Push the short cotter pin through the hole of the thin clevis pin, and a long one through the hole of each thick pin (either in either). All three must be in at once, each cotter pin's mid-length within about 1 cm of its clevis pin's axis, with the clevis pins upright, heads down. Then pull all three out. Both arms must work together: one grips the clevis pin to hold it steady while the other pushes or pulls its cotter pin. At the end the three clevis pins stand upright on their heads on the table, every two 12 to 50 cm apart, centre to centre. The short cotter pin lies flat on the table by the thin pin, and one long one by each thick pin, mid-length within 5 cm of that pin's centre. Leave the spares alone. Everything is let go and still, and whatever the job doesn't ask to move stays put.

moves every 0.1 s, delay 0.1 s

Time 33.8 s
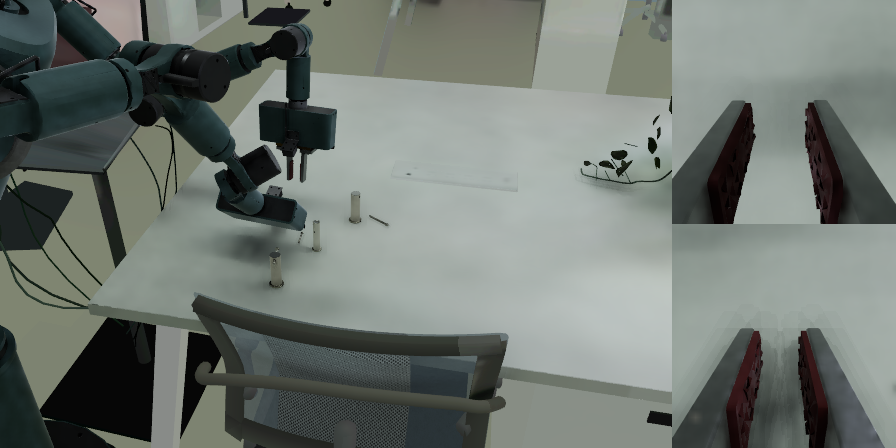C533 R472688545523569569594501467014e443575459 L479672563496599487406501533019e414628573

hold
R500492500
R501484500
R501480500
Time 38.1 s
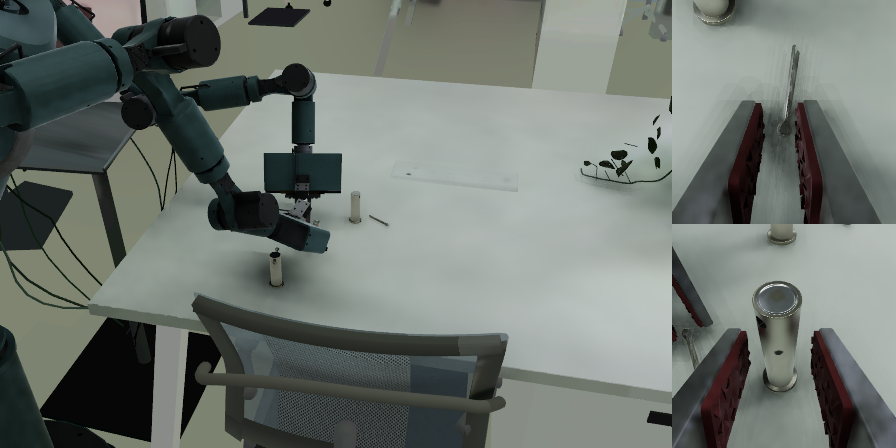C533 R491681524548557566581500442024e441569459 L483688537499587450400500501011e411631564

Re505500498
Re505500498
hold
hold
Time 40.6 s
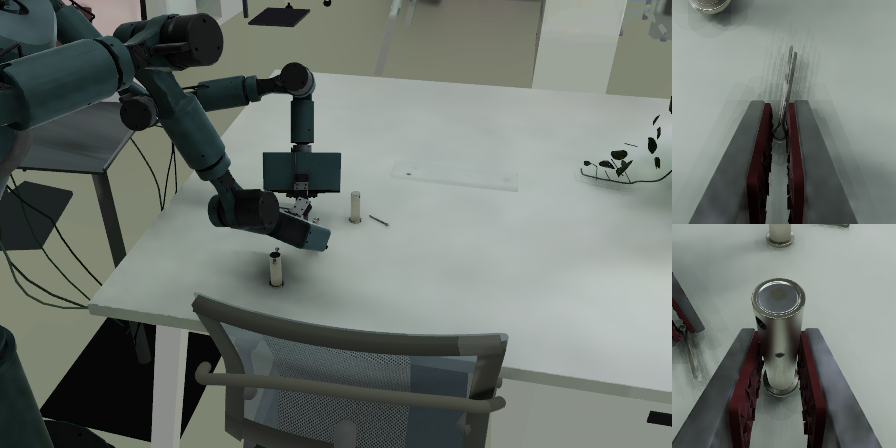C533 R491679524548558566581500442013e442568459 L483686537500587450400500500005e411632564

L500494500
hold
hold
hold
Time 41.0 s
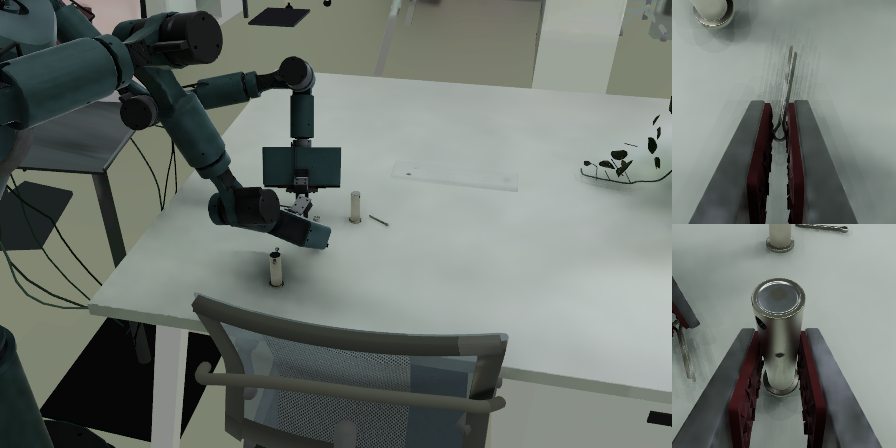C533 R491679524548558566581500442013e443567458 L483684537500587450400500500005e411631564

R497496502500496500490 L496495508499503500500
R493493505500492500490 L493491516499506500500
R488486511500484500490 L487482531499511501500
R481481516500477500490 L480476543498516501500
R480485518501473499490 L485480537498512500500
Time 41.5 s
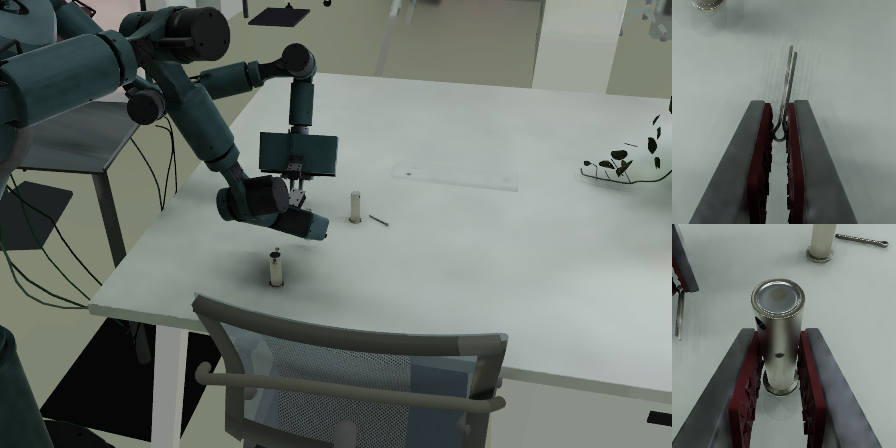C533 R486675528534558574590500457013e447564455 L478679546492586449401499514005e413629569

R477492519501471499490e533503480 L491486524499507500500
R477501518500470500490e529513484 L495493509500504500500
R478505518500471500490 L497498500e498503505
R477516516500472499490 L498500496e497505503
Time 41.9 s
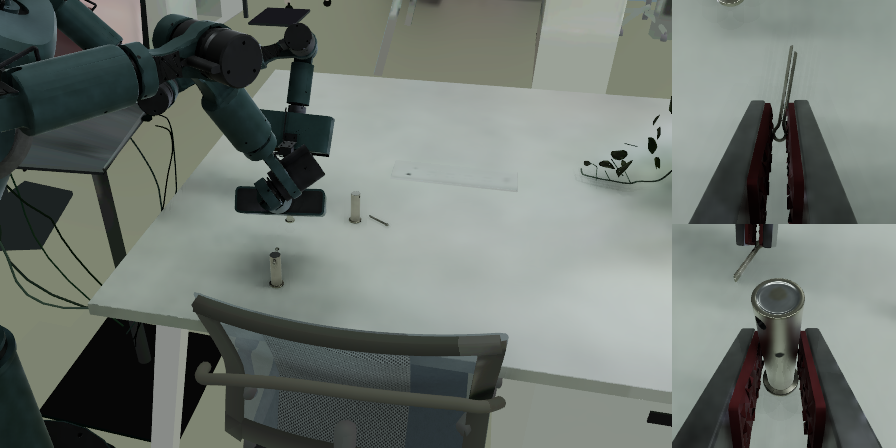C533 R477672536500557582600500499013e457567449 L475673554487585449403499524005e414627576

R477525516500473499490 L498500496501499500500
R484524510499483499490 L499500497
R491519505500492500490
R496510501500496500490
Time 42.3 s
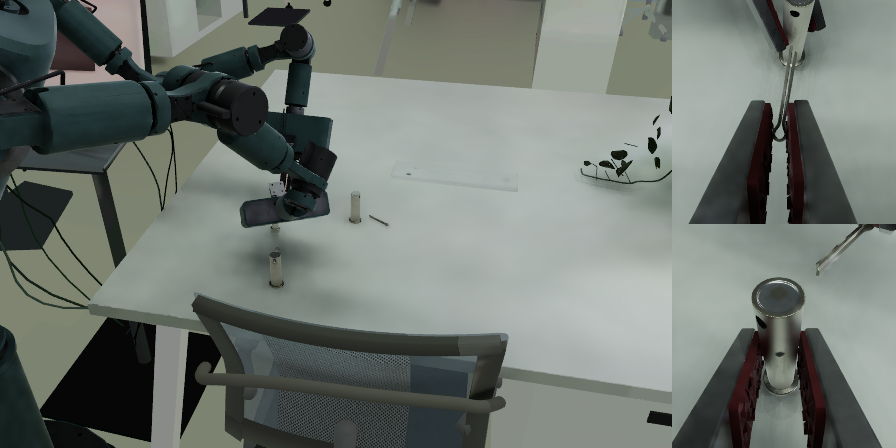C533 R469680541477558578596500528013e457581451 L474673553488586450403499523005e413628576

R499503500
hold
hold
hold
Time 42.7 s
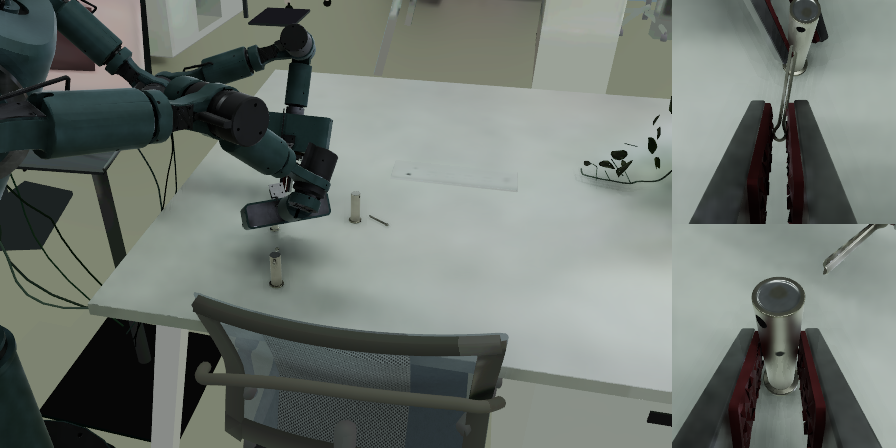C533 R469682543474557578595499532013e457584451 L474673553488586450403499523005e413628576

R500501500 L501501501500504500500
R500502500 L501502502500508500500
L501500501500505500500
L501500501500501500506
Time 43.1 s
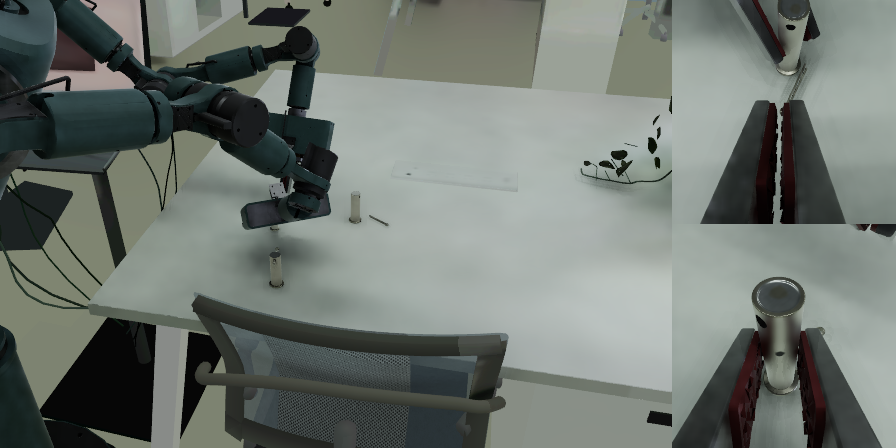C533 R469682543474557578595499532013e457584451 L474674553483585451404498529001e414626577

L500500499
R500500500 L500500500500500500506
L500500500
hold
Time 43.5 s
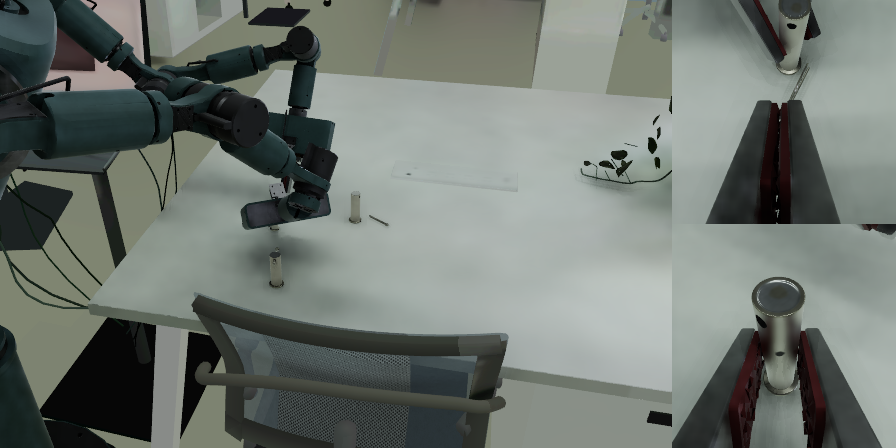C533 R469682543474557578595500532013e457585451 L474674553483585451405499530000e415625577

hold
L498503498501504499520
L497506496502508499520
L494512492505515498510
L492517488507520496500
L495519491504513497500
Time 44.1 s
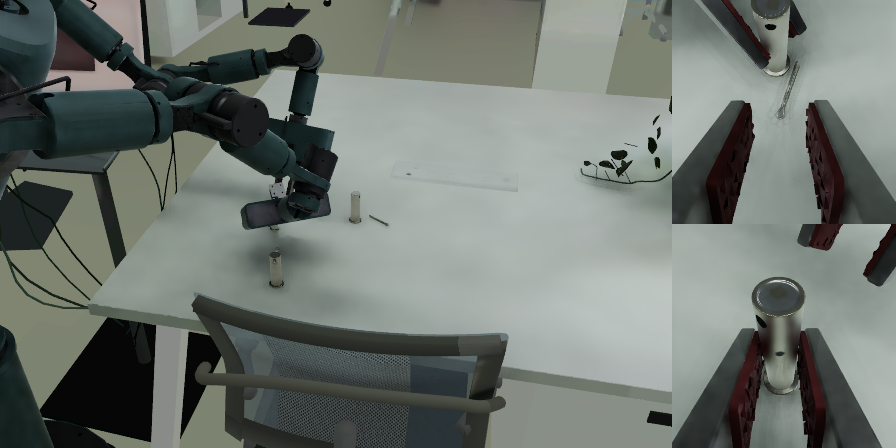C533 R469682543474557578595499532013e457585451 L472678551478588459411499545020e415625576

L497519497501504499500
L499511500
L500503500
hold
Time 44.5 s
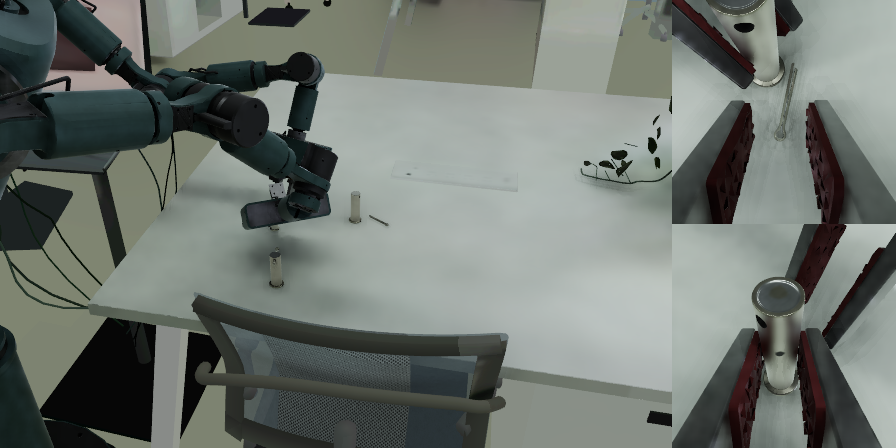C533 R469682543474557578595499532013e457585451 L471684549477590462415500552020e415627574

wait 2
L500505500500499501495
L500510500500499501495
L500512500500500500493
L500513501500500500495
